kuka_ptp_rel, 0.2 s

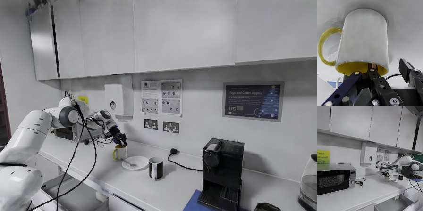R joints 30 40 -8 -73 -35 97 114, 685 133 86, 5 -67 -74, 99 13 -4, 42. Camera -100 -776 551, 80 58 -13, 58 -81 -2

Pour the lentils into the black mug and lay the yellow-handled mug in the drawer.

PTP_REL {A1 -0.26, A2 0.08, A3 -0.09, A4 -0.49, A5 -0.02, A6 0.65, A7 0.11}
GRIP(41.7)
